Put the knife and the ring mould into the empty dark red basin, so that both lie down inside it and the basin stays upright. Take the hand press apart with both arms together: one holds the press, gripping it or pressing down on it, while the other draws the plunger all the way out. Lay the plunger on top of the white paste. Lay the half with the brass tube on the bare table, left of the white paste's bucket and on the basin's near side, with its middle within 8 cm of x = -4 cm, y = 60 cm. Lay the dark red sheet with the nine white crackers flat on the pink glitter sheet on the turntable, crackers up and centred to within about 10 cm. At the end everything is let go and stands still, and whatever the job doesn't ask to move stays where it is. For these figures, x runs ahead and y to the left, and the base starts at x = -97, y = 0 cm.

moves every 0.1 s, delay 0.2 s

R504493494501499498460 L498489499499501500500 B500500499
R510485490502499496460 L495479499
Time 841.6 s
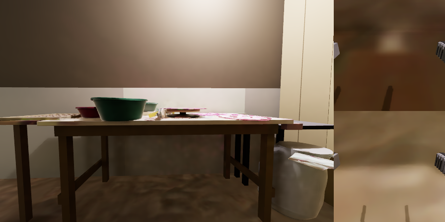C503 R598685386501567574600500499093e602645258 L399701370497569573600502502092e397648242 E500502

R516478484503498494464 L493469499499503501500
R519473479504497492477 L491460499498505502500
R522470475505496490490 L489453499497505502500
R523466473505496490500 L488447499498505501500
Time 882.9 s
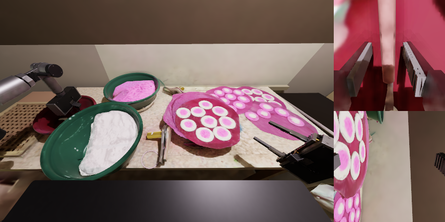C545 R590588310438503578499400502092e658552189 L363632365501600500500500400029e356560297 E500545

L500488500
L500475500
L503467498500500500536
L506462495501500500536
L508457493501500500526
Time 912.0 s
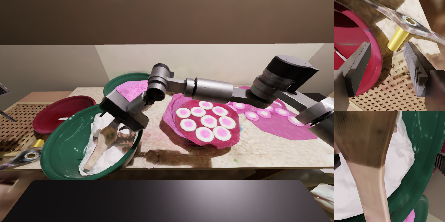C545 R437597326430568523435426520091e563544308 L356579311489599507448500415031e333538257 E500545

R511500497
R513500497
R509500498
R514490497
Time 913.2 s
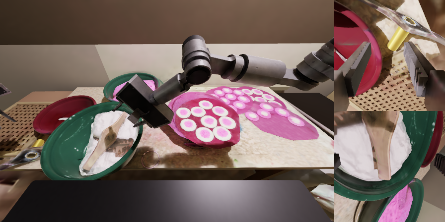C545 R461579318430568521435426520091e586531311 L356579311489599507448500415031e333538257 E500545

R547471498501498501500
R547471498501498501500
R547471498
R546472497500499501500
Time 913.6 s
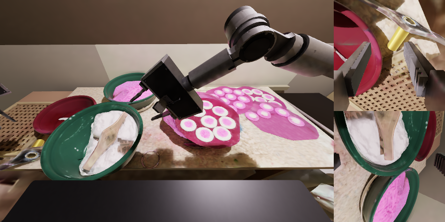C545 R481566316428566519436425517091e606527308 L356579311489599507448500415031e333538257 E500545

R547471497500498502500
R547471498500498502500
R547471497
R547471497500499501500
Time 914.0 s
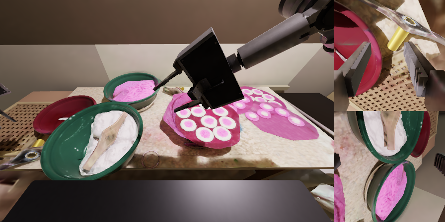C545 R501553314426565517437424515091e624527302 L356579311489599507448500415031e333538257 E500545

R547471497500498502500
R546472496500498502500
R546471496500498501500
R547471496500498501500
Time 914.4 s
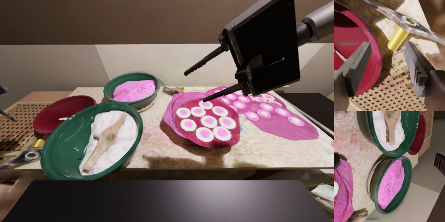C545 R521541312424563515438423512091e639528294 L356579311489599507448500415031e333538257 E500545

R546472496500498502500
R526484498
R506496500
hold
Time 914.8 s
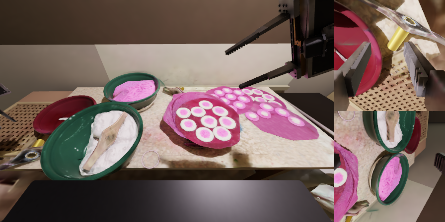C545 R540529311422562513439421510091e648529286 L356579311489599507448500415031e333538257 E500545

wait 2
L502498502e501498502
L507494507501499500500e504492506
L514490514502497501500e508484512
L523487520503495502500e514477519
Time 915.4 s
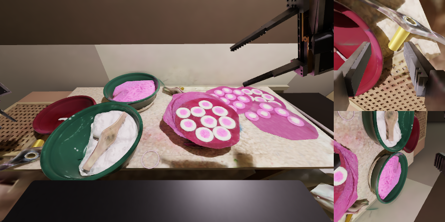C545 R541529311422561513440421510091e649529286 L356579312489599507448500415031e333536258 E500545

L533485524503494503500e520472525
L543485527503494503500e526469530
L554486529504494502500e533468533
L563490529504494501500e540470535
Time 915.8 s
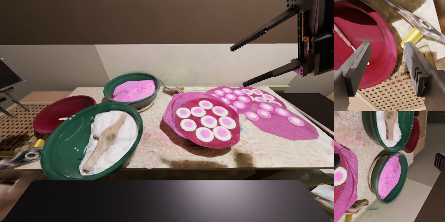C545 R541529311422561513440421510091e649529286 L368573321485598510455502411031e340527266 E500545

L572496526504494501500e547472537
L582502520503495500500e554476538
L589509512501495499500e559481537
L593516504500495498500e563487535
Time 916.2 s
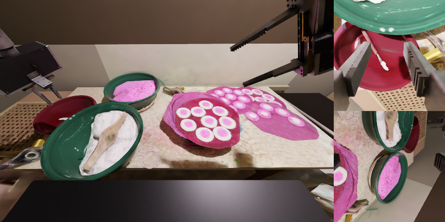C545 R541529311422561513440421510091e649529286 L397569333483597515465508407031e358514282 E500545

L592522495499496497500e563494530
L591527486498496497500e564498525
L585530477496496497500e562503520
L578531470495496497500e558507516
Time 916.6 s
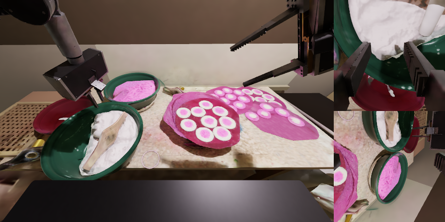C545 R541529311422561513440421510091e649529285 L436577334485598514474510404031e385510295 E500545

L569530467495497497500e553509511
L557527466495498498500e545510507
L545522469496497499500e537510504
L532517476496498499500e527508502
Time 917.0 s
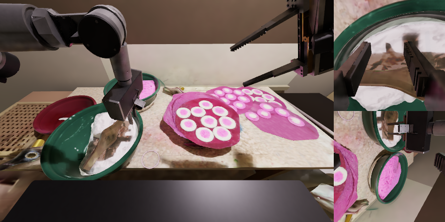C545 R541529311422561513440421510091e649529285 L468589321490599506480504402031e408512302 E500545

L517510486e514504501
L506503495e505501500
hold
hold
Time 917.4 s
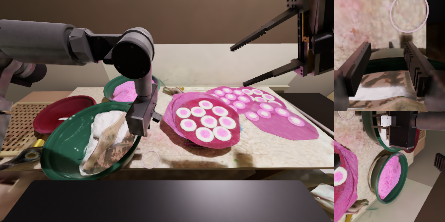C545 R541529311422561513440421510091e649529285 L480595313491600502482500402031e419515303 E500545

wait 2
L500511502500499500500e500504503
L502539507501498499500e499516510
L503567507501498498500e499529516
L502580498500499497500e499536518
L502574488498501496500e499535515
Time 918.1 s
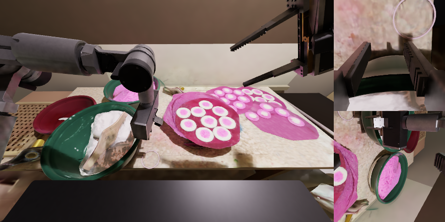C545 R541529311422561513440421510091e649529285 L481607314492600502484501401031e419519305 E500545

L501548487497502497500e499524509
L500518494e501510504
L500503499
hold
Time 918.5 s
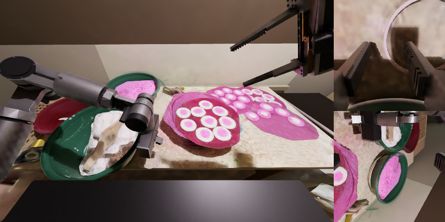C545 R541529311422561513440421510091e649529286 L481632310496600500484499401031e419531311 E500545

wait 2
L500501500
L499503501
L499504502
L499504502501500500500
L499503501
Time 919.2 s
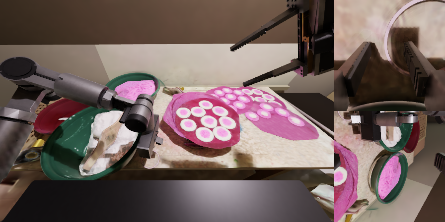C545 R541529311422561513440421510091e649529286 L482633311497600500483499401031e418532311 E500545

L500503501
L500503501
L500503500
L500503500
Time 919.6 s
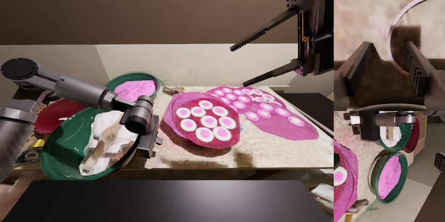C545 R541529311422561513440421510091e649529286 L481634312497600501484500401031e418532311 E500545

L500503500
L500503500
L500503500
L500503500
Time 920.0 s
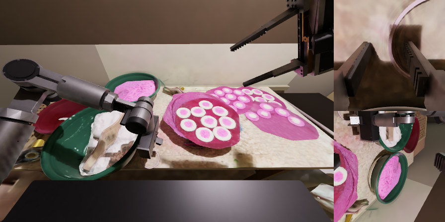C545 R541529311422561513440421510091e649529286 L481635312497600501484500401031e419533311 E500545

L500500500
L500500500
L500500500
L500499500
L500498499
L500499500
L500500500500500500469
L500500500500500500469
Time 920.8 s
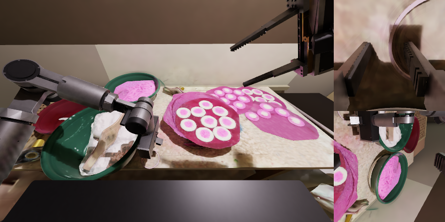C545 R541529311422561513440421510091e649529286 L481636312497600501484500401031e418533311 E500545

L500500500500500500479
L500500500500500500492
hold
hold
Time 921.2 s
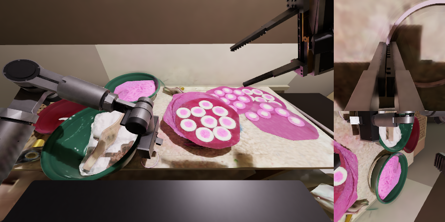C545 R541529311422561513440421510091e649529286 L481636312497600501484500401001e418533311 E500545

hold
L502486499
L505472498
L507464499
L507461498
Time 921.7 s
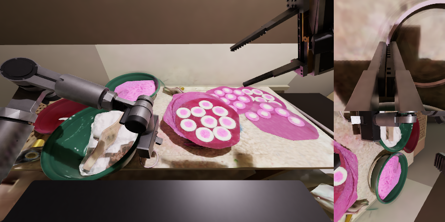C545 R541529311422561513440421510091e649529286 L481632311496600501484500401002e418531311 E500545

L506457498
L505453499
L504450500
L504451499
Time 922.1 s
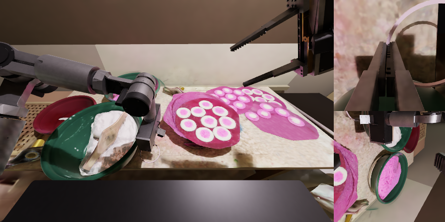C545 R541529311422561513440421510091e649529286 L484614311497600501484500401001e419523307 E500545

L504452499
L504452499
L502472499
L500494499
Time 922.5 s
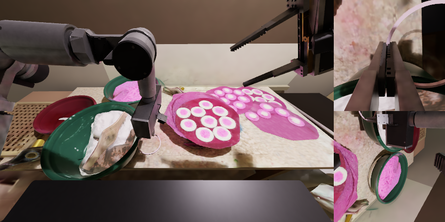C545 R541529311422561513440421510091e649529285 L486593310497600501484500401001e420515302 E500545

hold
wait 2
L499498505e498501501
L498492517501501497499e491504505
L493484534503502493499e479509509
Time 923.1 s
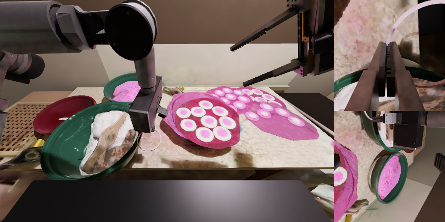C545 R541529311422561513440421510091e649529285 L487588310497600501484501401002e420512301 E500545

L484478551505502491499e470514513
L472476564506500491499e464519514
L455477575507498491499e457524513
L434483580507495493499e451529512
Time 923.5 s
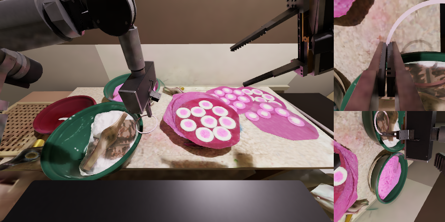C545 R541529311422561513440421510091e649529285 L482581327507600507481508402002e411517305 E500545

L412493579506493495499e449534508
L391505571504490498499e446538503
L372517558502487501499e446539498
L362529538499486503499e448539492
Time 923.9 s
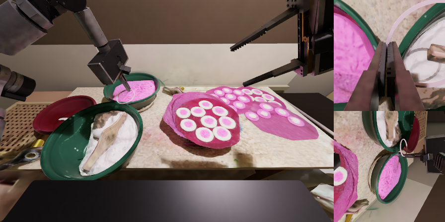C545 R541529311422561513440421510091e649529285 L450575361515597517489519403002e390530309 E500545

L358538516496486505499e451538487
L364543494493487506499e456535483
L375543477491487506499e462531480
L394539466490489505499e468526480
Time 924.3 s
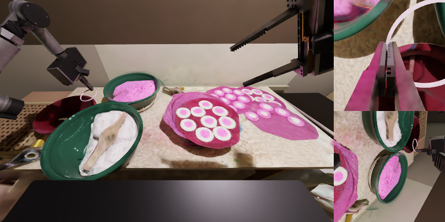C545 R541529311422561513440421510091e649529286 L391588374506598517506516402002e369546305 E500545

L414532463491491504499e475520482
L438524467492493503499e482515485
L465514479495496502499e490507491
L488505492e496503496
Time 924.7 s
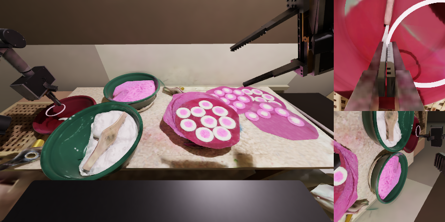C545 R541529311422561513440421510091e649529286 L349603361498600503520504402002e356556298 E500545

hold
hold
hold
hold
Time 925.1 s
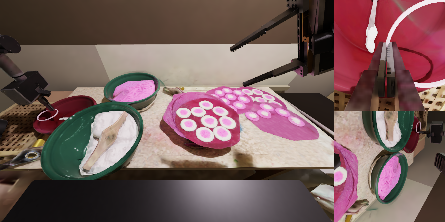C545 R541529311422561513440421510091e649529285 L343606357497600500523501403002e354558295 E500545

L499503502501498500499e498500498
L498514505502492501499e494501494
L498528507502485501499e490503490
L499540504501481500499e488504488
L500546498500480499499e487505486
L502544493499482498499e488505487
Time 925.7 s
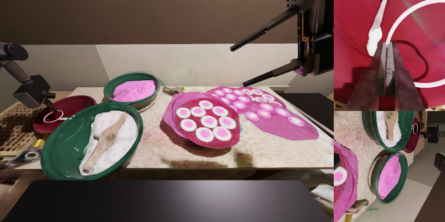C545 R541529311422561513440421510091e649529285 L343614360495600502538504408002e351559293 E500545

L502529493499488498499e492503491
L501511497500496499499e497501496
hold
hold
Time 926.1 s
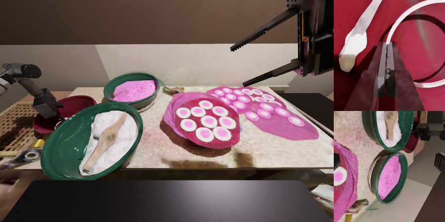C545 R541529311422561513440421510091e649529285 L343629357497600500557502418002e347561289 E500545

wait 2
L500503500
L500506500
L499507499
L499508499
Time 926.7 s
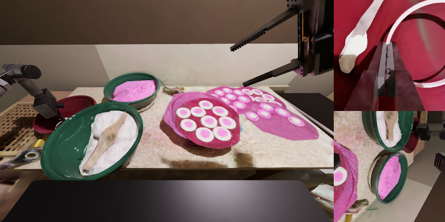C545 R541529311422561513440421510091e649529285 L343630357497600501557502418002e347561288 E500545

L500505500499499500517
L500501500499499500517
L500500500500500500510
hold
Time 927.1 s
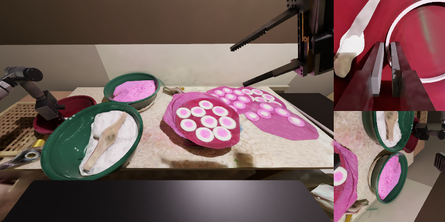C545 R541529311422561513440421510091e649529285 L343632357497600500558502418012e347562288 E500545

hold
hold
L500485499500500500532
L500471499500500500532
L500458496500500500522
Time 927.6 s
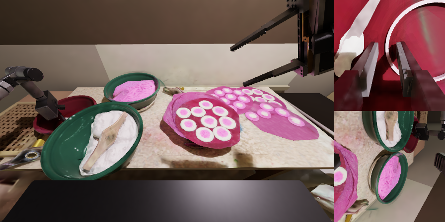C545 R541529311422561513440421510091e649529285 L343632357497600500558502418022e347561288 E500545

L500449492500500500509
L500446490
L500445490
L500444490
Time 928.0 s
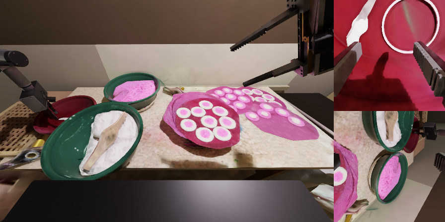C545 R541529311422561513440421510091e649529285 L342614354497600499558501419049e347554288 E500545

L501443489
L501467495
L500492500
hold
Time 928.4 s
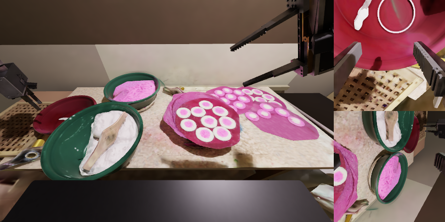C545 R541529311422561513440421510091e649529285 L343591350497600500558501419049e348544288 E500545

hold
hold
hold
hold
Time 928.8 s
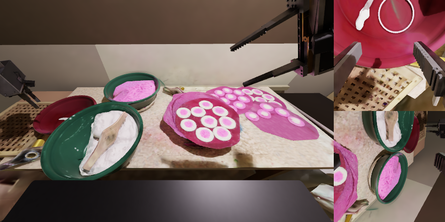C545 R541529311422561513440421510091e649529285 L343590350497600500558502419049e349543289 E500545

hold
hold
hold
hold
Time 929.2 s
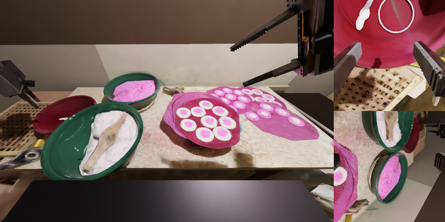C545 R541529311422561513440421510091e649529285 L343590350497600500558502419049e349543289 E500545

hold
hold
hold
hold
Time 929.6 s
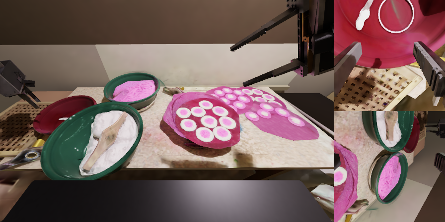C545 R541529311422561513440421510091e649529285 L343590350497600500558502419049e349543289 E500545

done
